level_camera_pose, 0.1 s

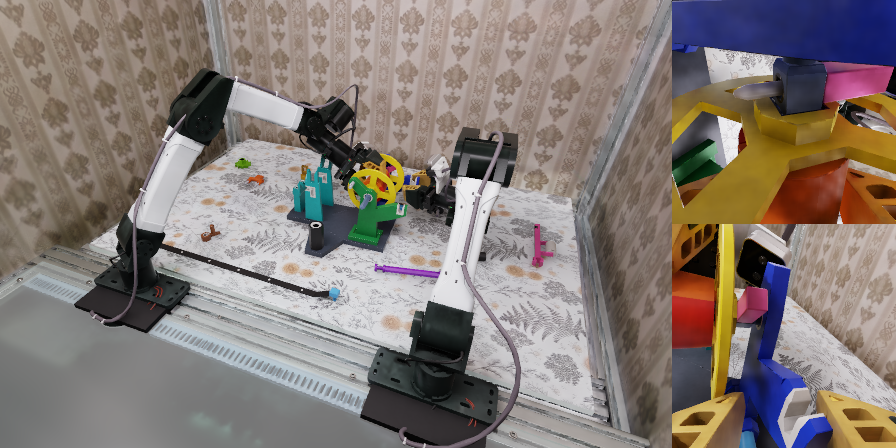R 188 491 873, -74 1 67, 64 -25 72, 39. L 94 467 837, 79 49 -37, 49 -87 -12, 51. Camera 598, 0 58 82, 100 0 0
R547623468426501567564475572039 L524617459579549463549413488051

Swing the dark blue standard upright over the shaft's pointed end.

R547624467425499566563469571039 L524617459579549463549414488041
